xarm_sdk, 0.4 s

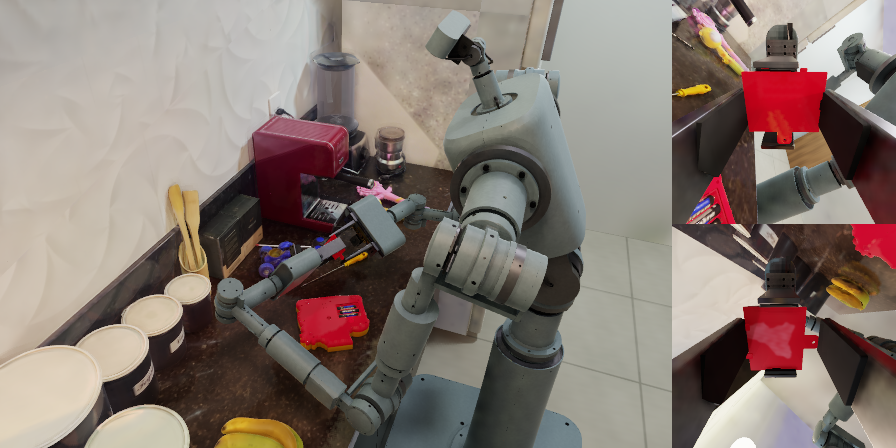R 346 45 179, 40 92 -1, -75 33 -57, 58. L 353 64 185, -40 -92 -1, -53 22 81, 56. Camera -27 995 948, 31 -77 -56, -93 -37 0
right.set_servo_cartesian([345.9, 45.4, 178.7, -90.5, 54.9, -24.1])
right.set_gripper_position(557)
left.set_servo_cartesian([353.3, 63.8, 184.5, 90.7, -35.4, -23.9])
left.set_gripper_position(538)

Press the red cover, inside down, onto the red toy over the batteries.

right.set_servo_cartesian([346.2, 45.2, 179.3, -90.5, 54.9, -24.5])
right.set_gripper_position(669)
left.set_servo_cartesian([353.2, 63.8, 185.3, 90.7, -35.4, -23.9])
left.set_gripper_position(473)
